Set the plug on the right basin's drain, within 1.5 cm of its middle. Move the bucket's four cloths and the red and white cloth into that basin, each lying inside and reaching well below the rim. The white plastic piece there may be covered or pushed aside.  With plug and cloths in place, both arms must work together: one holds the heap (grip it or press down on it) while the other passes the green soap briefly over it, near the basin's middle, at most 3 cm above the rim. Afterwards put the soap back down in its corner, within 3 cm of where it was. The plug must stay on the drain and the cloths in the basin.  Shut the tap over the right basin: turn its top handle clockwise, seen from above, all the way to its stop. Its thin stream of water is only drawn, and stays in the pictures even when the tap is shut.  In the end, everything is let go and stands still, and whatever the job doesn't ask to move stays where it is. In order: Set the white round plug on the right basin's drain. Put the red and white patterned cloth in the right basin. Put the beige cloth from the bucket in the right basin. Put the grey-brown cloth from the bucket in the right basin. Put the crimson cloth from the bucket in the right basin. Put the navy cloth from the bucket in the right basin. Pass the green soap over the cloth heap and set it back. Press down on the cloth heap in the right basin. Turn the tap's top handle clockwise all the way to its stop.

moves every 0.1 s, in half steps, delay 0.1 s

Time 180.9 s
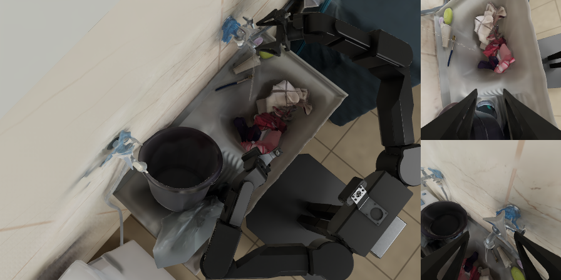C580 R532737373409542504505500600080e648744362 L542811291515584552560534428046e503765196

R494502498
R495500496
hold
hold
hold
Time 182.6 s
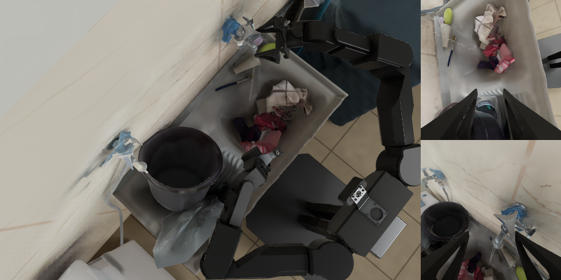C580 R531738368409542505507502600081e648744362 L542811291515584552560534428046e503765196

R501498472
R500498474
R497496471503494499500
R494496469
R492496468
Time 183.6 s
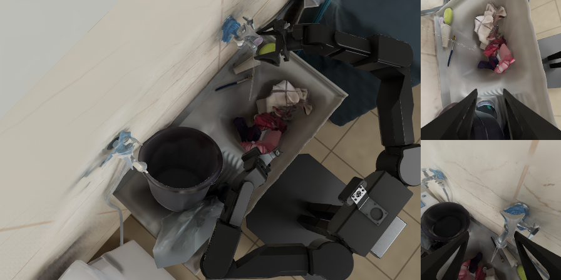C580 R531738365410542506507502600081e648744362 L542811291515584552560534428046e503765196

R495496476503494499500
R496496485
R496496485
R496496485
R496496485
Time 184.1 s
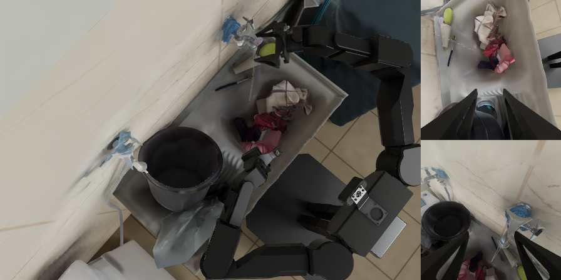C580 R531738364410543505507501600082e648744362 L542811291515584552560534428046e503765196

R498496490
R498496495
R500498500
R499498506
R504490511
R512484514
R533470514500506500500
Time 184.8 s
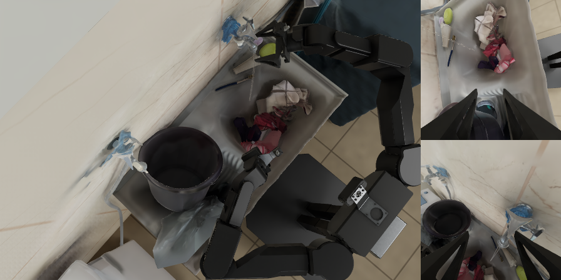C580 R531737364410543503504500600082e648743362 L542811291515584552560534428046e503765196

R550466515498512499500
R546474514498510499500
R550486520498512499500
R546492520496514498500
R545488513499510497500
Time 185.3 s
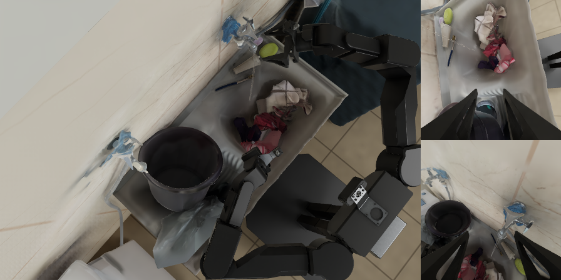C580 R539732362411545509510500599082e653741361 L542811291515584552560534428046e503765196

R537488514501508498500
R534492517498510499500
R532498521498510499500
R531498520498508499500
R530498522498510499500
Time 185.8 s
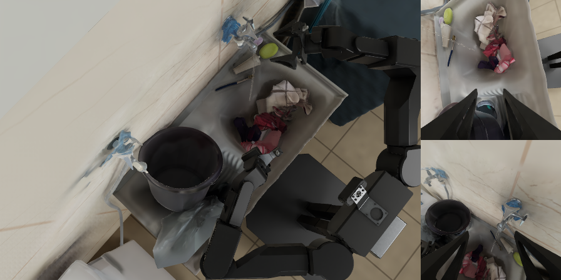C580 R544730361412546512514499599082e657739361 L542811291515584552560534428046e503765196

R530496522498510499500
R528498521498508499500
R521502522498506499500
R517506525
R516504524498506499500
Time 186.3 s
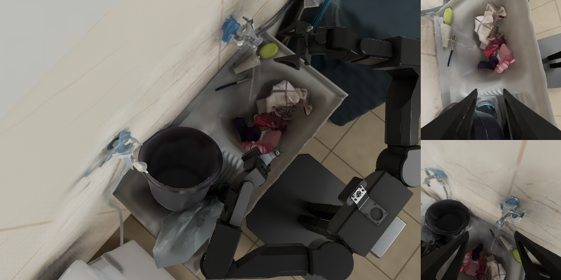C580 R546729361412546514516499599082e659739361 L542811291515584552560534428046e503765196

R515504526498506499500
R515504526498506499500
R515504526498506499500
R513502521
R506500511
R502500505
R500500504
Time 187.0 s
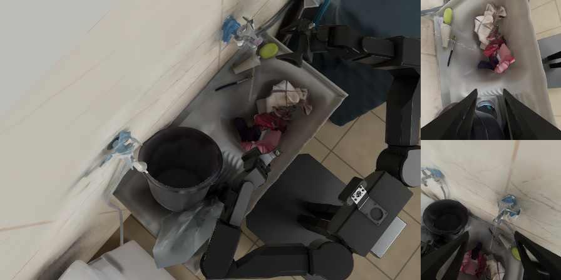C580 R548730363413547516517500598082e660739361 L542811291515584552560534428046e503765196

R500500504
hold
hold
hold
hold
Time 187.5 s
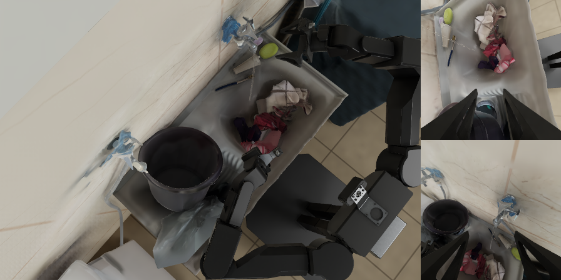C580 R548730364413547516518500598082e660739361 L542811291515584552560534428046e503765196

hold
hold
hold
hold
hold
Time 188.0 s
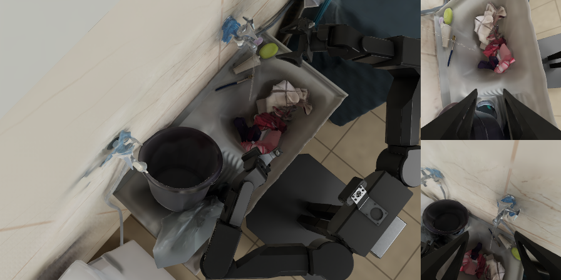C580 R548730364413547516518500598082e660739361 L542811291515584552560534428046e503765196

done
